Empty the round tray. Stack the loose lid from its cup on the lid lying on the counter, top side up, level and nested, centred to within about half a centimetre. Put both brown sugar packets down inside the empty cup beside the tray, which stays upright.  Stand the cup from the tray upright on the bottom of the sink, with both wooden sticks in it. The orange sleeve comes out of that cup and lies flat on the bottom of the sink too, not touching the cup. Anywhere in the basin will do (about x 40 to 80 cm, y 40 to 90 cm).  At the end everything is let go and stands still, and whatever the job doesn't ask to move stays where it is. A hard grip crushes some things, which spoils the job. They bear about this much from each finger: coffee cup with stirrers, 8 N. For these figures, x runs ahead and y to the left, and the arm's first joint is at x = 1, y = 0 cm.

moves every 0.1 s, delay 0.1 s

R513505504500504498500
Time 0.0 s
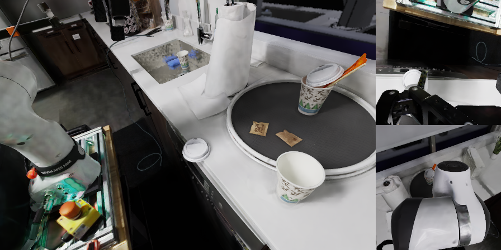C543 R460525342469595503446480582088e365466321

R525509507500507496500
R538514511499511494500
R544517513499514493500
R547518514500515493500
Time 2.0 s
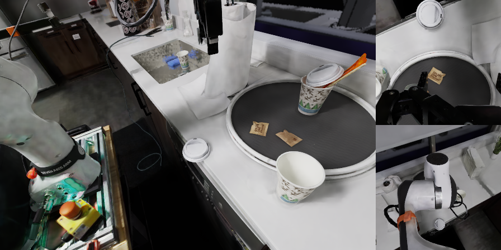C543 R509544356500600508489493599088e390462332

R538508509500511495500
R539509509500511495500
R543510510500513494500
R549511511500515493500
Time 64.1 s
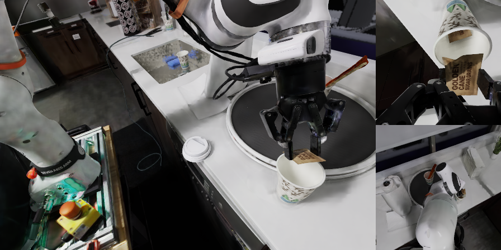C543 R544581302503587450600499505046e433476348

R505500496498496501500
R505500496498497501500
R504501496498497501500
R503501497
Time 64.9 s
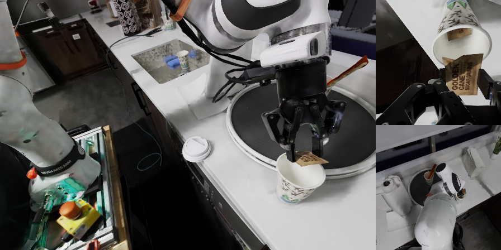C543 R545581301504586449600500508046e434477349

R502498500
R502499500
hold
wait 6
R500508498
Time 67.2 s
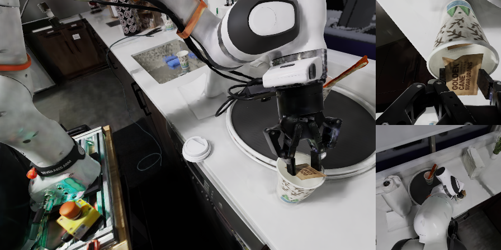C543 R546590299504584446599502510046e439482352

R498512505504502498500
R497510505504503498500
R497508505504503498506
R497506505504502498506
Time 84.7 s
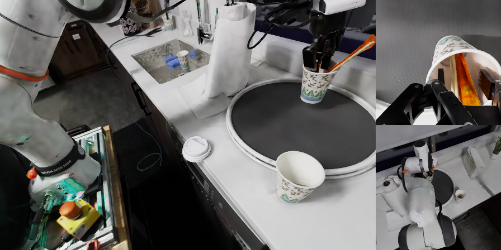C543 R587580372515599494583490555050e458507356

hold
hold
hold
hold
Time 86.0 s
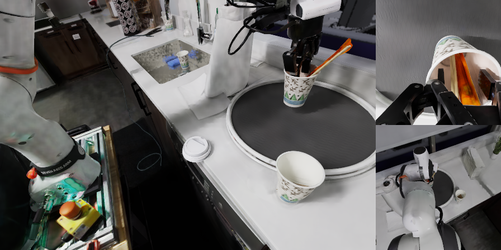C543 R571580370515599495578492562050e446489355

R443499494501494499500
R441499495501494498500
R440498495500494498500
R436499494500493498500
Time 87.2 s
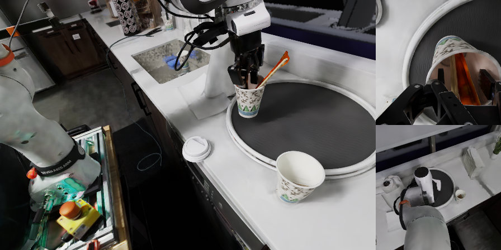C543 R534580364514599496569493572050e418468345

R447498498502493497500
R445498500502493497500
R443498502502493497500
R439499503502492497500
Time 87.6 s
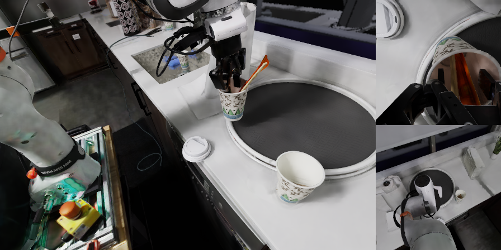C543 R521580363514599497565493576050e408464340

R448499504502493497500
R447498508502493496500
R446498511501492496500
R442499514501491496500
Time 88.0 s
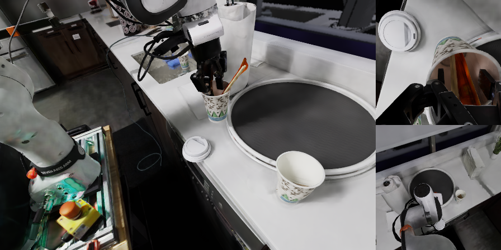C543 R509580363513599498561493579050e399462335

R450500513502493496500
R451500518502494496500
R451500522502494496500
R449501527501493496500
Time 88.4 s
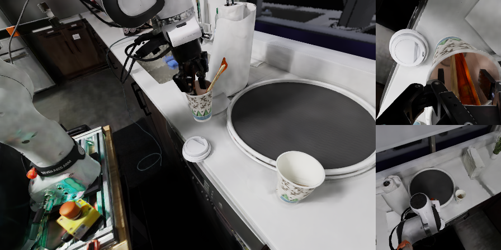C543 R497580367513599500555493584050e389462330

R456501523501495496500
R459501526501495496500
R462501530501495496500
R461502535501495497500
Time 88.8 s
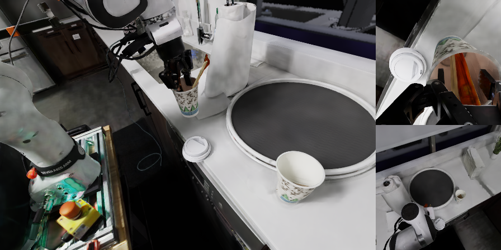C543 R487580374514599501549492587050e383462328

R467502530501496497500
R470503532501496497500
R473503536502497498500
R473504542502496498500
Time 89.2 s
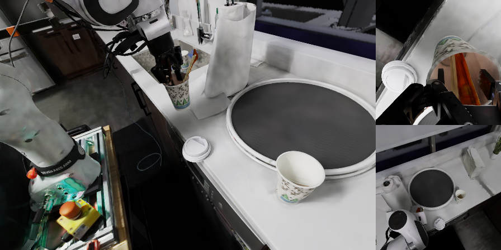C543 R480580384515599501544493590050e381462327

R477504536502497498500
R481505538502498499500
R486505542502498499500
R488506548502498499500
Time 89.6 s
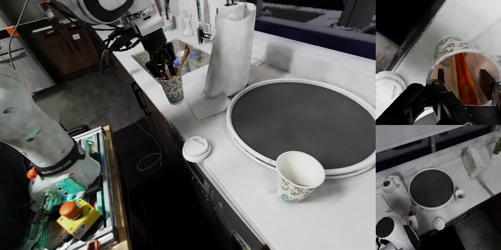C543 R474580395515599502540492591050e381462329

R490506542
R490507544502498499500
R491507546
R490506551502498500500
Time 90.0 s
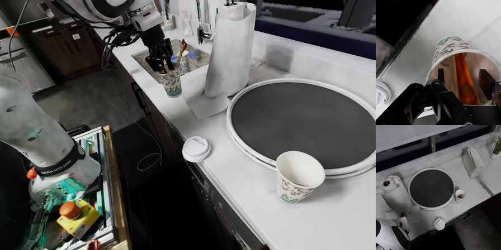C543 R472580406516599502537492593050e385462333

R490506543
R490507544502498500500
R490507545
R489506550502498500500
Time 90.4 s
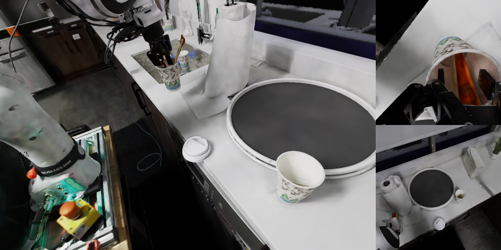C543 R470581419516599503534492594050e390462339

R490505542
R490506543501498500500
R490506544501498500500
R488505548500497499500
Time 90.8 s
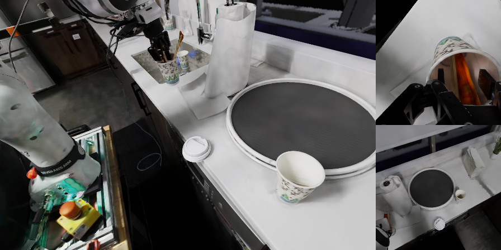C543 R469581431515599505531491595050e395462345

R489505540
R490505540499498499500
R490505541499498499500
R490504545499497499500
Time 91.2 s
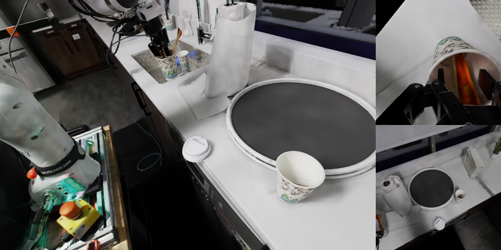C543 R466582444515599506527490596050e399464351

R490504537
R490504539499498500500
R490504541499498500500
R489504546499497499500
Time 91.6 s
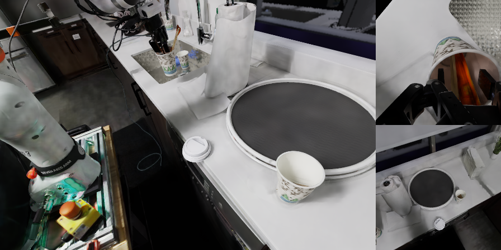C543 R465582456515599507524490596050e404466358

R490504539
R489506541499498499500
R489506542499498499500
R488507547499497499500
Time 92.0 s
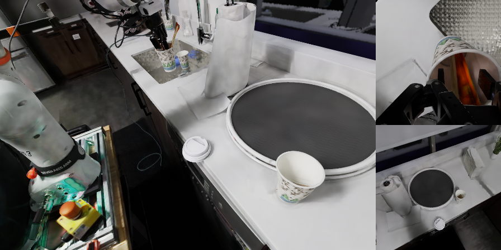C543 R463583468515599507521490597050e408470365

R489506539
R489514539500498499500
R490520538500498499500
R489526541500498499500
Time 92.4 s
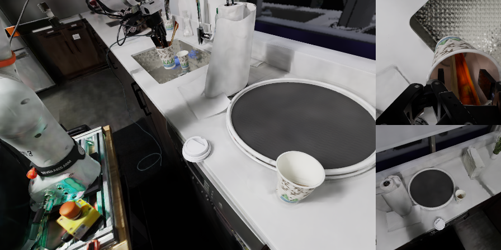C543 R461585479514599507518490598050e412474372

R490522533
R491529527
R493535521500499499500
R494542519
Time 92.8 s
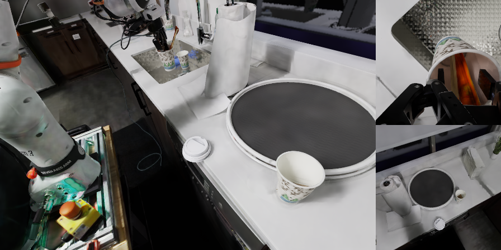C543 R460593487514599507516491598050e416480380

R494535517
R495537515
R495539512
R495543509503500498500
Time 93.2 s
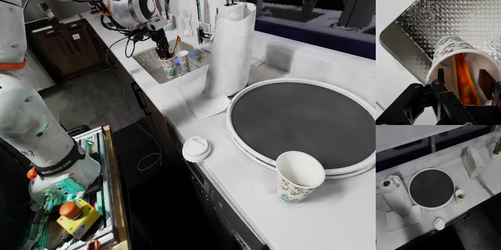C543 R459605490513599505515493599050e418486386

R495535508
R494537508
R494538508
R494540508
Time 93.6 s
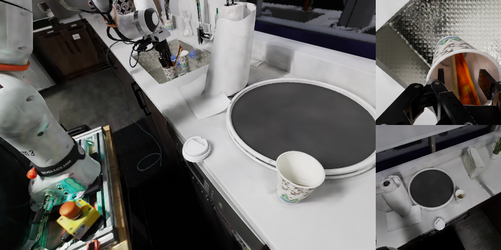C543 R460617490513599505515493599050e421492390

R493535508
R493531508
R493525508
R493521508
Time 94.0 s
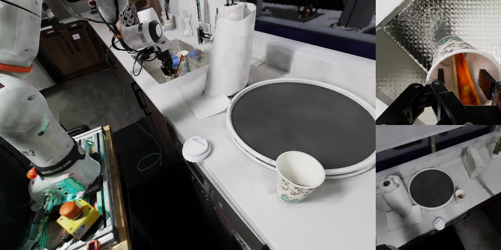C543 R460629490514599505515493599050e422498394

R493517508
R493513508
R493511507
R493509507
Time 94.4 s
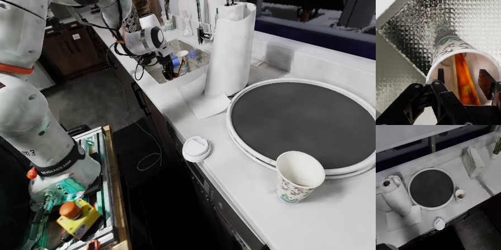C543 R460634490514599505515493599050e423501396

R493509507
R493508507
R493508506
R493505506
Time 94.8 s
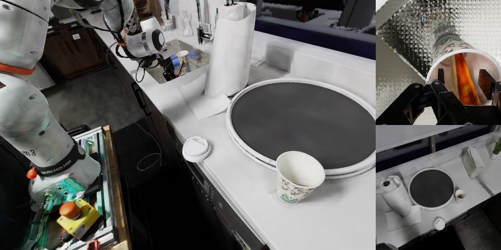C543 R460637490514599505515493599050e423503397

R492502506
R492500506
R492499506
R492498506
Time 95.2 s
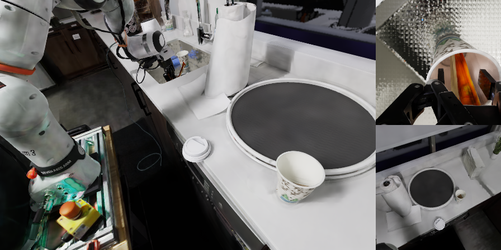C543 R460639490514599505515493599050e423504398

R492499506
R493499504
R495500501
R497500498
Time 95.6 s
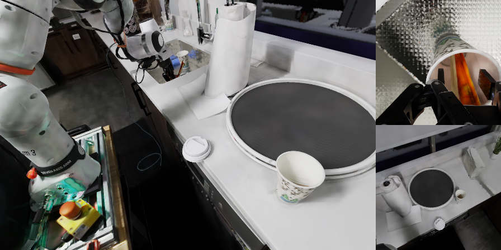C543 R459638493515599507515490598050e423504398

R499500496
R500499496
R500498497
R499497498
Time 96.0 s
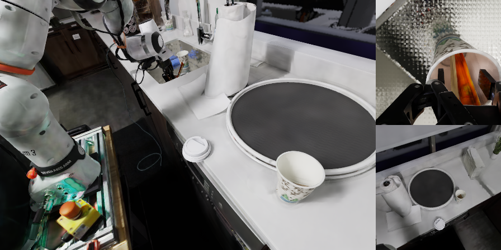C543 R458639492515599508515490598050e422504398

R499497499
R499497499
R499497499
R499497498
R499498499
hold
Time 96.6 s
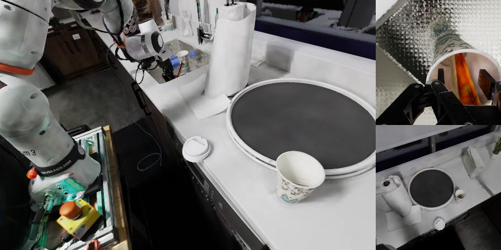C543 R458638492515599508515490598050e422504398

hold
hold
hold
R500501500499500501489
R500500500499500501489
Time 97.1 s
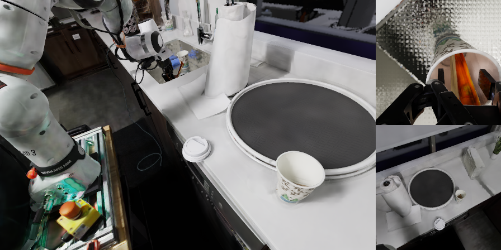C543 R458638492515599508515490598049e422503398

R500500500499500501491
hold
hold
R500500500500500500500
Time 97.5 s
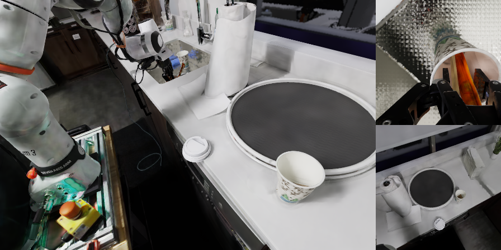C543 R458638492515599508515490598038e422503398

hold
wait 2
R500486500
R500472500
R501454499500501501500
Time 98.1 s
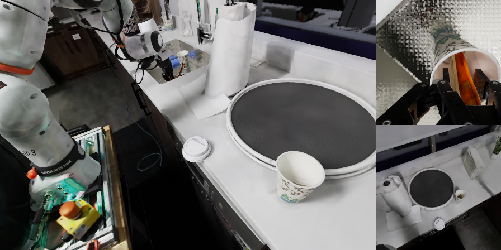C543 R458637492515599508515490598038e422502397

R501441498500502502500
R504442495500508505500
R508447492501514509500
R511460491502519511500
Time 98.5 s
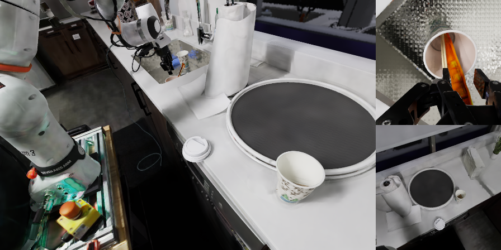C543 R460621493514599508521490597038e421496393

R515469492502521513500
R516476495502522513500
R516479499503523513500
R516482502503524513505
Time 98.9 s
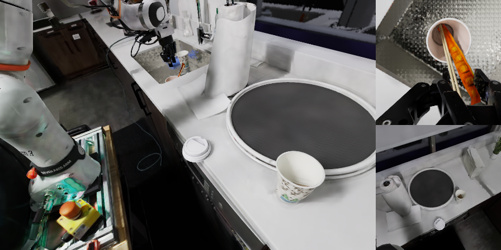C543 R465610490503600508542492590038e423491388

R516483503503525513505
R517485503503526513500
R517486504503526513500
R517489504503526514500
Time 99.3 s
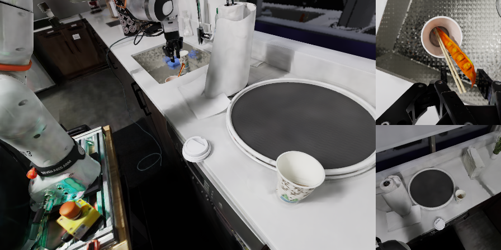C543 R470604489492599511563496577043e426491385

R517492504502525514500
R513497505502518510500
R513500507502517509500
R511503508502516509500
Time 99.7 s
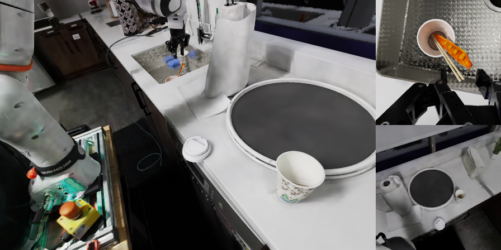C543 R475600488484597516578503562043e429491383

R510503508501516509500
R510504508501513507500
R510503508501513506500
R510503508501513507500
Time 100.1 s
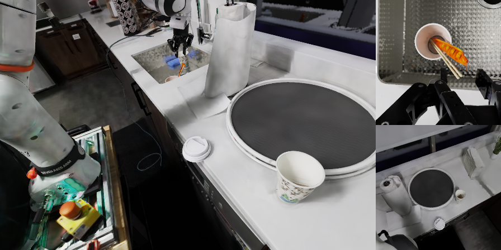C543 R477599488479596519585508552043e430492382

R511503507502514507500
R512503507502513507500
R509504506501509505500
R506505507501506503500
